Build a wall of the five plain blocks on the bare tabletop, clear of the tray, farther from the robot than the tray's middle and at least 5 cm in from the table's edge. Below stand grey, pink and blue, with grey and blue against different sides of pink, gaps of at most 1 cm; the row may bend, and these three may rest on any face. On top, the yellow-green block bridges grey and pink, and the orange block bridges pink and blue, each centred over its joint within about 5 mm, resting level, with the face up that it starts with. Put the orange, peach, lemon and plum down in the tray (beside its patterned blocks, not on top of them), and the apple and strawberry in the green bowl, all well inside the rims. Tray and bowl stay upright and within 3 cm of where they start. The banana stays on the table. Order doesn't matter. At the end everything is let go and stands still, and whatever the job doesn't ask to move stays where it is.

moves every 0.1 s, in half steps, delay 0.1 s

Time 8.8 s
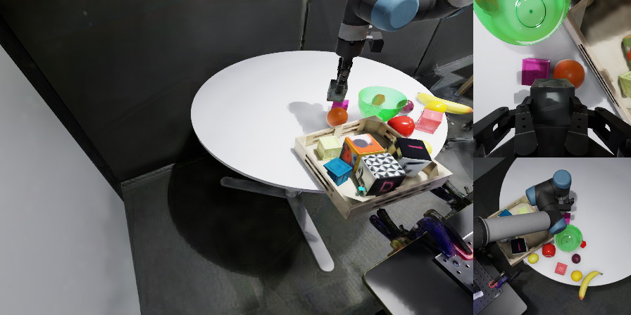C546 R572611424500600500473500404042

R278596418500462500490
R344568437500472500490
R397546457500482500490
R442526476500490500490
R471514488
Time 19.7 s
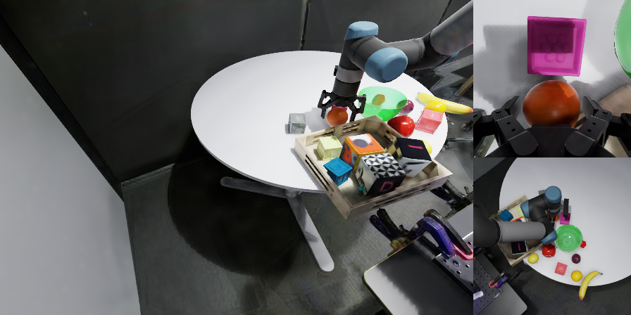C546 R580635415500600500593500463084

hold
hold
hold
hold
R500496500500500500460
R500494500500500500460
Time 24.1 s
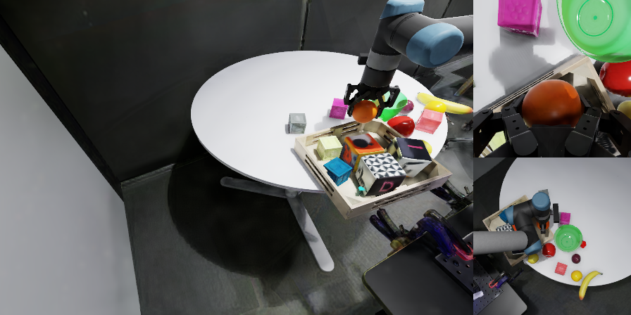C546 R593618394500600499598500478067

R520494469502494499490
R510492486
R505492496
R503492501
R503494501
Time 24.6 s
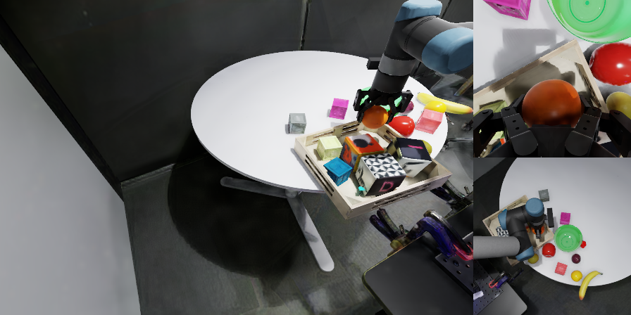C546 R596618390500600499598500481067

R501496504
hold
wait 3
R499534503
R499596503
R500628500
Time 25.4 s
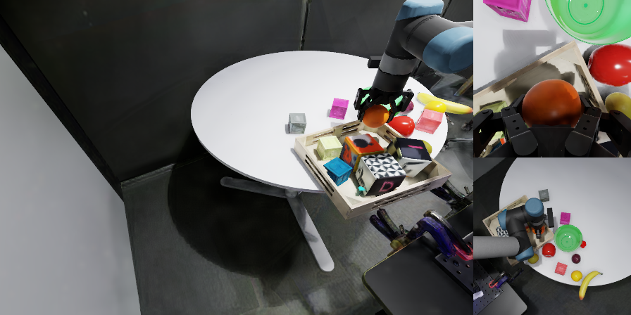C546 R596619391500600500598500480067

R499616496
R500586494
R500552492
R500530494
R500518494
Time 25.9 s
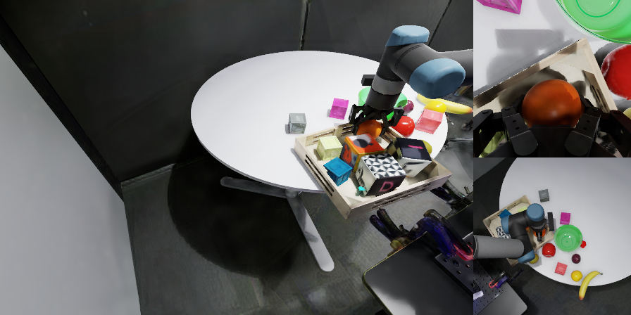C546 R596632391500600501598500480067

R500512494
R500508494
R499506496
hold
hold
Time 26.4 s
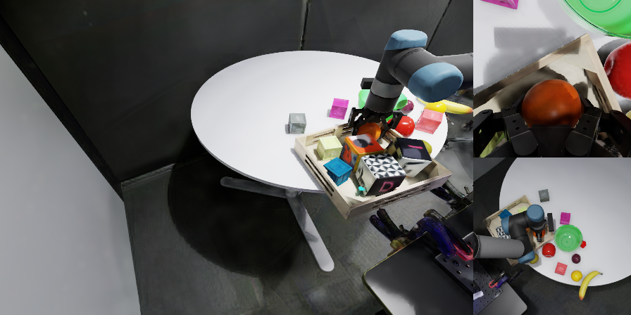C546 R596634390500600500598500480067

hold
hold
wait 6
R500494500501500502514
R500490500501500502514
R500492500501500502514
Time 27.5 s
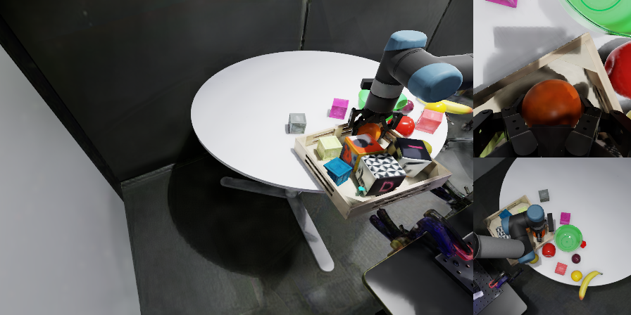C546 R596634390500600499598500480067

R500492500500500500514
R502496499500500500514
hold
hold
hold
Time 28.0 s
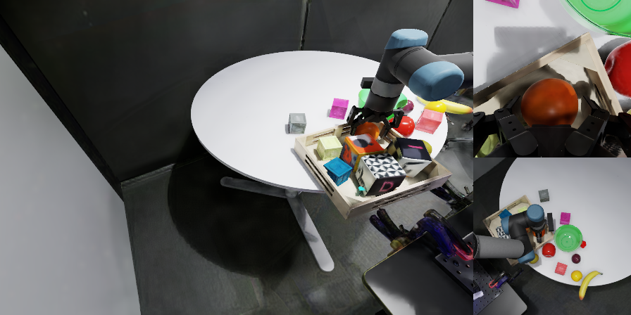C546 R596633390500600500598500481080

hold
R501470504
R503414501
R503386501
R502400499
R502428499
R502458499
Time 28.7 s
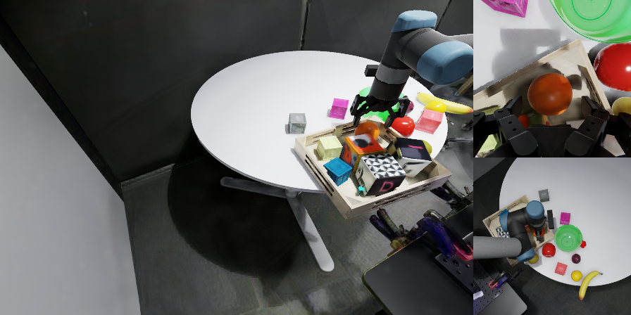C546 R596620390500600499598500481080

R501480502
R501490502
R501496502
hold
hold
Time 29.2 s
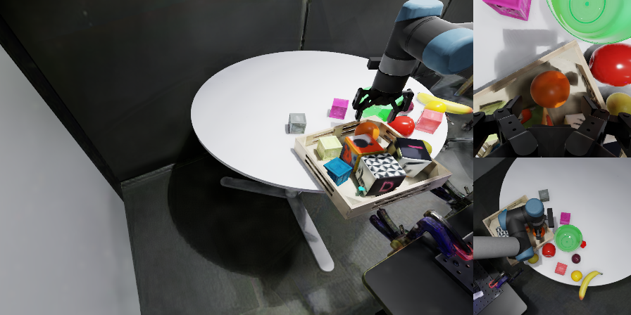C546 R596618390500600500598500481080

hold
R500504500
R500504500
R500504500
R500504500
R499504498
R499504498
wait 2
R499500504500506500500
R499500509500512500500
R497500518500522500500
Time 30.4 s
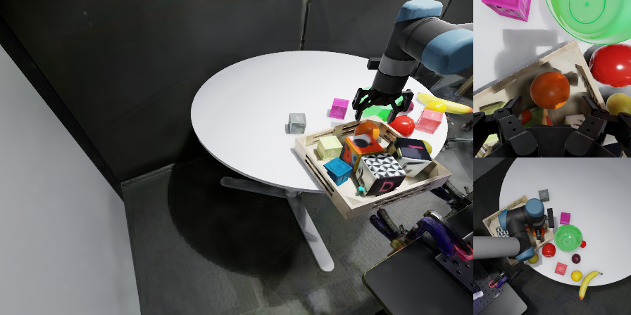C546 R596619391500600500598500479080

R496500528500532500500
R492500536500542500500
R491500545500550500500
R489500552500558500500
R488500556500564500500
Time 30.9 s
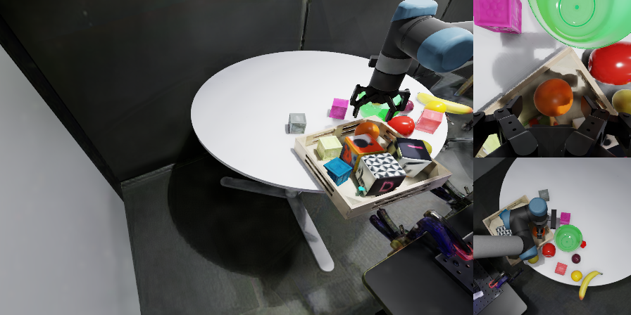C546 R595619396500600500590500457080

R485502561500570500500
R485502565500576500500
R483504568500582500500
R482504570500584500500
R481506573500588500500
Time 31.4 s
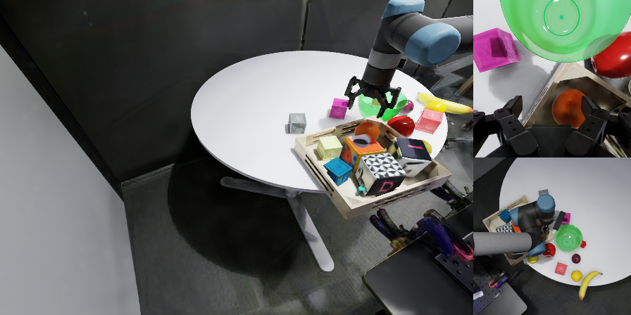C546 R594620405500600500569500428080

R481506573500588500500
R479508574500590500500
R479508574500590500500
R480510571500588500500
R480510569500586500500
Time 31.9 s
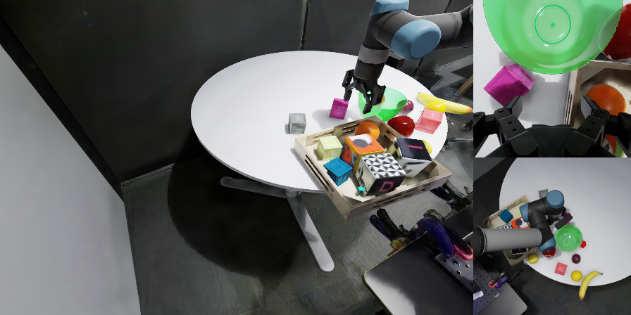C546 R591621416500600500529500404080

R480510565500582500500
R481510560500580500500
R480510557500574500500
R482508552500568500500
R483508547500562500500
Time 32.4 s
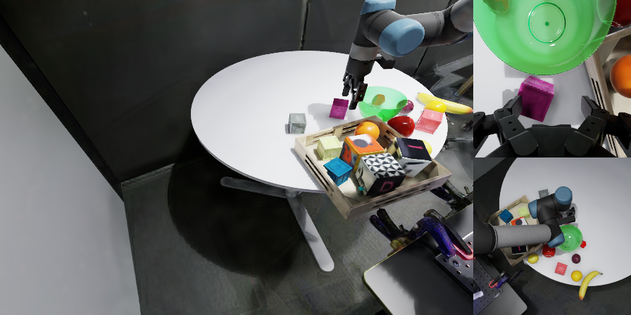C546 R589623425500600500487500401080

R485508540500554500500
R485506534500546500500
R487504527500536500500
R489504520500526500500
R492502513500516500500
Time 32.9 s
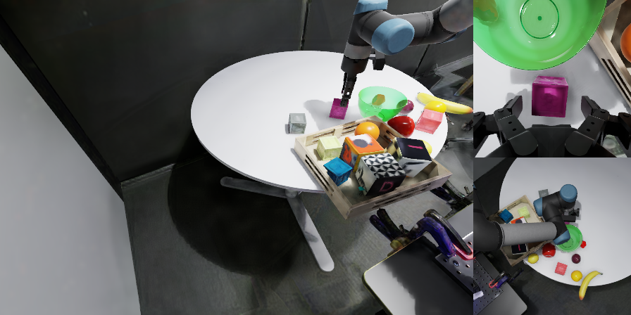C546 R588624431500600500462500408080

R494500506500508500500
R494500502
R494498502
R496498499
hold
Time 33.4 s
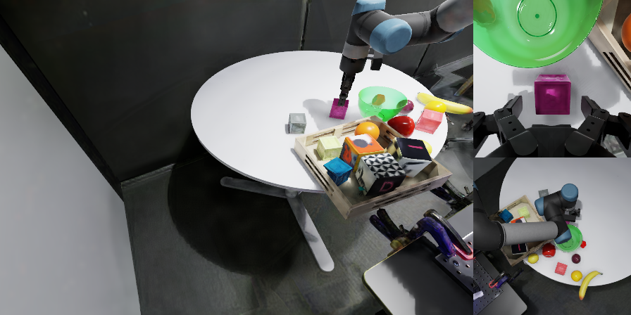C546 R587624432500600500458500409080

hold
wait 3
R501518502
R501550502
R500566500
R500560500
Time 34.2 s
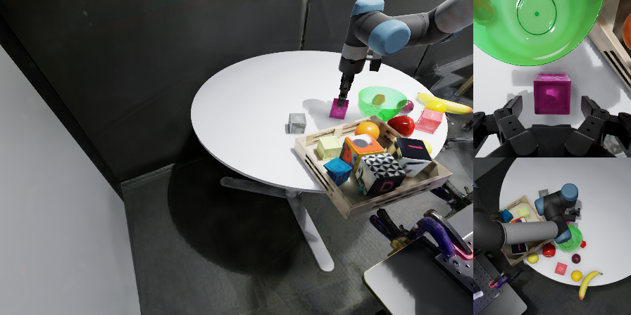C546 R587627432500600500459500409080

R499544498
R501528497
R501516497
R501510497
R501506497
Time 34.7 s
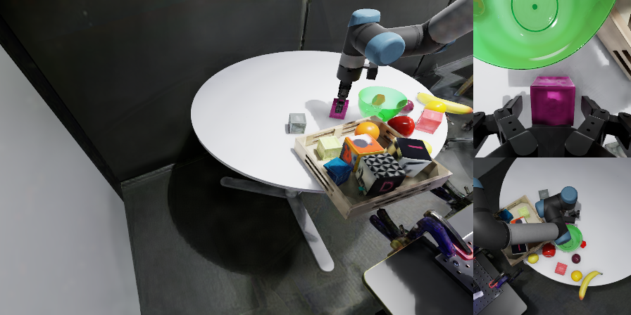C546 R587632432500600500459500409080

hold
hold
hold
hold
hold
R500496500500500500460
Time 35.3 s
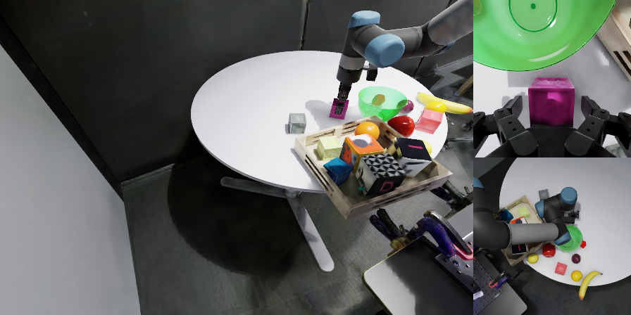C546 R587633432500600500459500409080

R500496500500500500460
R500496500500500500460
R501496502
R501494502500500500460
R501494502500500500460
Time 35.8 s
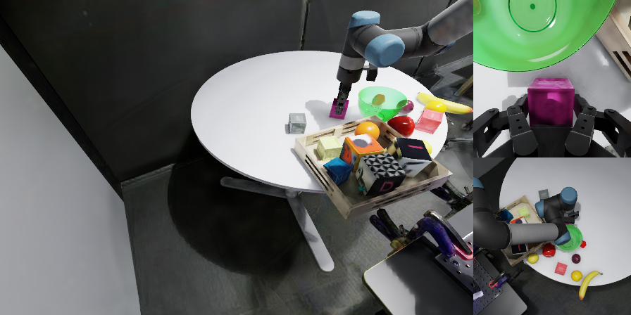C546 R587633431500600500459500409049

R501494502500500500460
R501496502500500500460
R501496502500500500460
R499498504500500500460
R499498503
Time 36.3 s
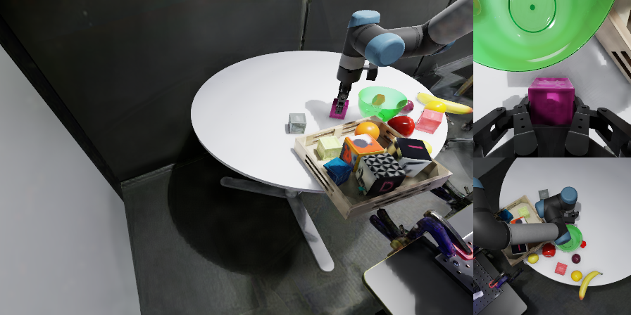C546 R587632431500600499459499409047

R499466504
R501404502
R500372500
R500388500
R499418498
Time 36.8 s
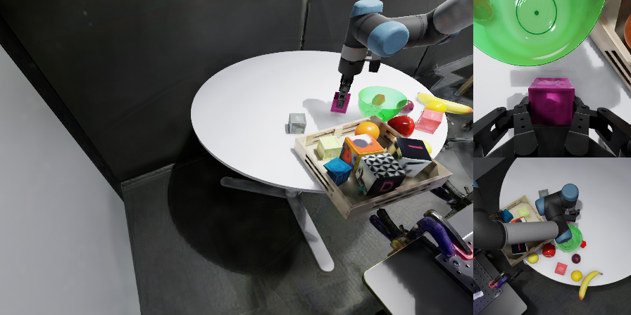C546 R587622432500600499459500409047

R499454498
R499478498
R499490498
hold
hold
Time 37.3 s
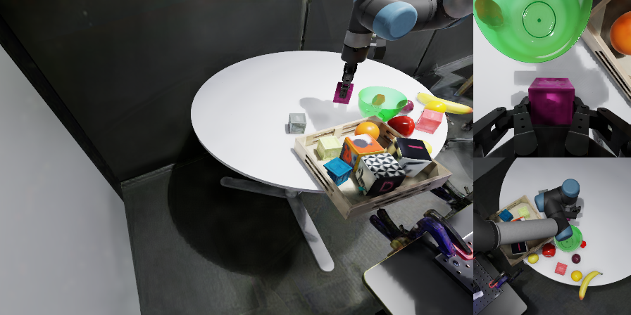C546 R587616432500600500459500409047

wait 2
R465502496500496500490
R378498484500482500490
R263494458500464500490
R280496459500466500490
R211496424500456500490
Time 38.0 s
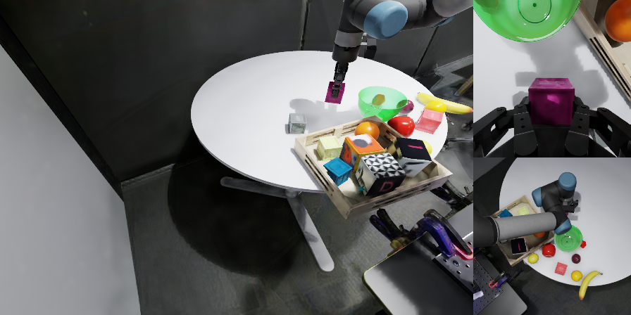C546 R571614430500600500467500406046

R279500435500466500490
R251500412500462500490
R282502413497466499490
R336506430497474499490
R390508450497482499490
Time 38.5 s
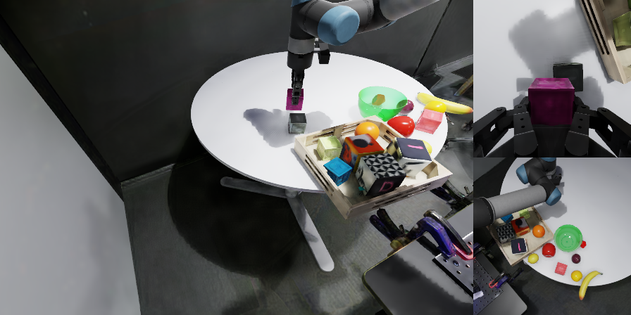C546 R535612419500600501485501401047

R440510468497490499490
R469510482
R484512490
R492512494
R497512497
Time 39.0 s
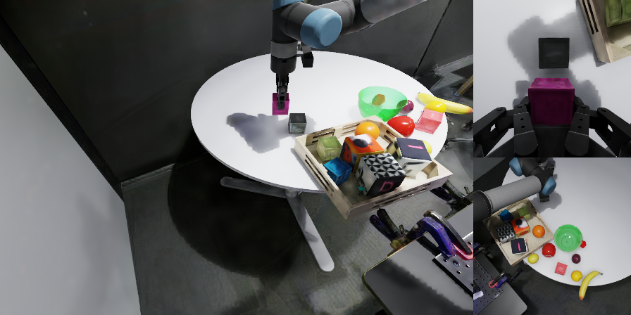C546 R528612416500600500489500401047

R499508498
R502504499
hold
hold
hold
